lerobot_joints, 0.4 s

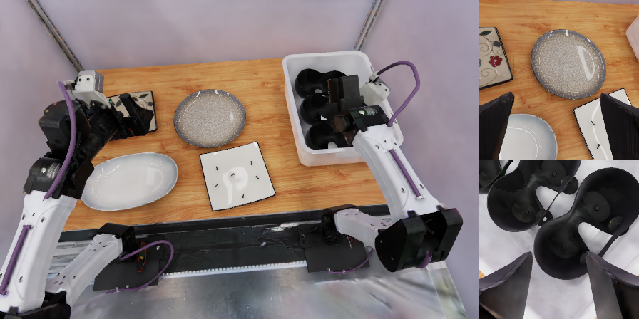R joints 7 61 58 -46 31 50, 285 -341 204, 61 -46 -64, -73 -63 -24, 59. L joints -13 45 55 -26 5 -14, 276 218 308, 91 -30 -28, -23 -94 25, 87. Camera -166 -18 847, 47 -3 -88, -8 -100 -1
{"right_j1.pos": 7.1, "right_j2.pos": 61.3, "right_j3.pos": 57.9, "right_j4.pos": -45.6, "right_j5.pos": 31.5, "right_j6.pos": 50.4, "right_grip.pos": 68, "left_j1.pos": -13.1, "left_j2.pos": 44.8, "left_j3.pos": 54.9, "left_j4.pos": -26.3, "left_j5.pos": 4.7, "left_j6.pos": -13.6, "left_grip.pos": 100}

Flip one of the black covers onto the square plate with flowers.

{"right_j1.pos": 2.5, "right_j2.pos": 80.4, "right_j3.pos": 74.0, "right_j4.pos": -61.3, "right_j5.pos": 34.3, "right_j6.pos": 70.6, "right_grip.pos": 48, "left_j1.pos": -13.1, "left_j2.pos": 44.8, "left_j3.pos": 54.9, "left_j4.pos": -26.3, "left_j5.pos": 4.7, "left_j6.pos": -13.6, "left_grip.pos": 100}
